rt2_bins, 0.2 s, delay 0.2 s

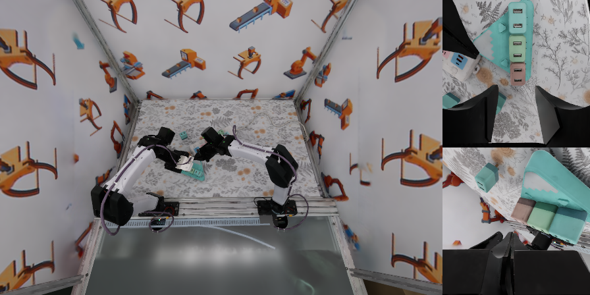R 234 117 126, 16 61 -78, -66 -52 -54, 0. L 194 189 131, -2 -49 -87, -91 36 -18, 51. Camera -160 -4 943, 48 -2 -87, -2 -100 1

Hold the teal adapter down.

0 128 128 128 128 128 128 255 129 128 127 128 128 128 124
